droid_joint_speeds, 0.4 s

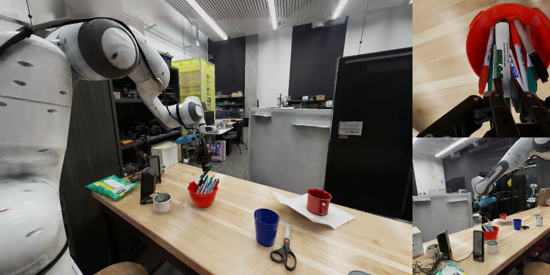R joints -13 12 18 -112 -21 118 37, 582 -11 163, -6 -26 -96, 36 90 -26, 16. Camera -33 -427 473, 82 54 -21, 55 -84 -2

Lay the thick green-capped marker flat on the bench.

[-0.03, -0.03, -0.01, -0.04, 0.04, -0.01, -0.08, 1.00]
